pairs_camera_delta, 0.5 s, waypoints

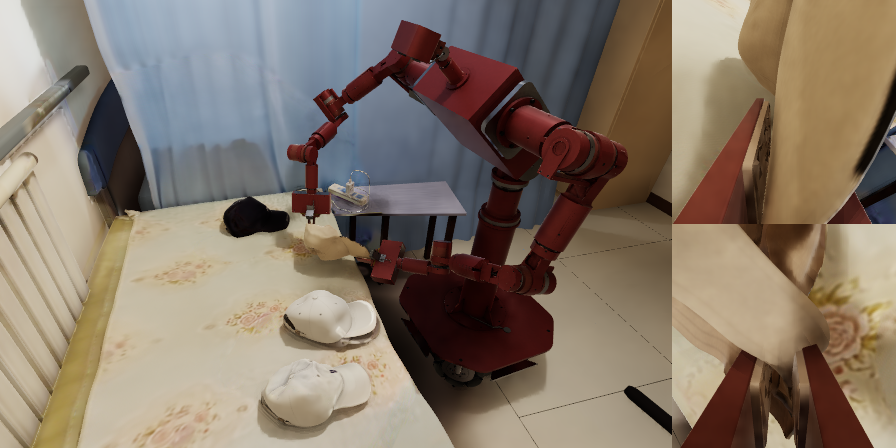R -93 19 1540, -2 95 31, -99 -6 11, 6. L 89 118 1422, -85 -10 51, 34 -85 41, 7. Camera 988, 0 -83 -56

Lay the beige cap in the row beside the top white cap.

R: position x=-3 y=-43 z=-36 rotation rx=-23.9 ry=-10.8 rz=+16.3 grip=-6 | L: position x=-9 y=-43 z=-45 rotation rx=-23.8 ry=-10.8 rz=+16.1 grip=-7
